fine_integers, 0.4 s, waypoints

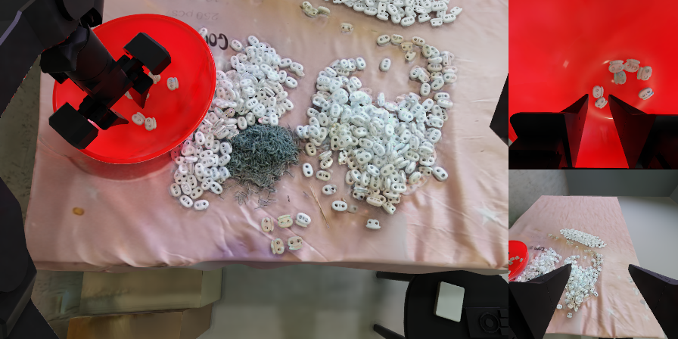R 352 -223 286, 78 1 -63, 2 -100 0, 86. L 431 257 38, 0 1 -100, 77 -64 -1, 30. Camera 185 18 555, 27 7 -96, 2 -100 -7
35161,-22340,28575,-28311,-269,-13484,8600,43102,25741,3783,-28341,-13279,-29,3035

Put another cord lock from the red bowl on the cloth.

35156,-22324,28557,-28311,-280,-13476,8600,43077,25688,1768,-28278,-13473,-89,3062
